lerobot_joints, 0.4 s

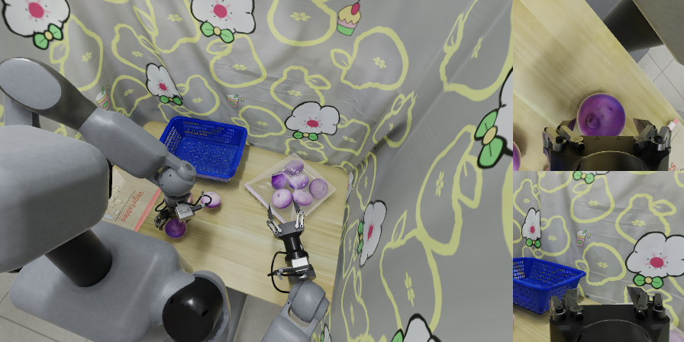R joints -109 69 78 130 37 -3 -47, 354 -297 193, 88 48 -6, 48 -86 17, 73. L joints 108 85 -81 -122 -64 30 51, 211 48 57, -19 22 -96, -69 66 29, 87. Camera -10 -332 942, 51 16 -85, 31 -95 0
{"right_j1.pos": -108.7, "right_j2.pos": 68.6, "right_j3.pos": 77.9, "right_j4.pos": 130.0, "right_j5.pos": 36.5, "right_j6.pos": -3.4, "right_j7.pos": -46.8, "right_grip.pos": 83, "left_j1.pos": 108.5, "left_j2.pos": 85.4, "left_j3.pos": -80.9, "left_j4.pos": -121.6, "left_j5.pos": -63.7, "left_j6.pos": 30.3, "left_j7.pos": 51.2, "left_grip.pos": 99}

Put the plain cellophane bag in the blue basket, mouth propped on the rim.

{"right_j1.pos": -109.0, "right_j2.pos": 70.4, "right_j3.pos": 78.0, "right_j4.pos": 125.1, "right_j5.pos": 37.3, "right_j6.pos": 8.4, "right_j7.pos": -54.8, "right_grip.pos": 72, "left_j1.pos": 100.9, "left_j2.pos": 81.5, "left_j3.pos": -84.0, "left_j4.pos": -121.5, "left_j5.pos": -64.5, "left_j6.pos": 28.4, "left_j7.pos": 59.3, "left_grip.pos": 100}
